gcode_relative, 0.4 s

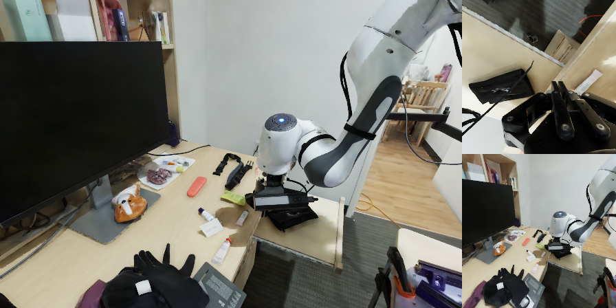R 488 -163 43, 11 -20 -97, 77 64 -4, 6. Camera 267 386 550, 48 -74 -46, -82 -57 5

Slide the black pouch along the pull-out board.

G91 G1 X-14.9 Y-26.7 Z-4.8 A-3.8 B-4.5 C-5.7 S6.3
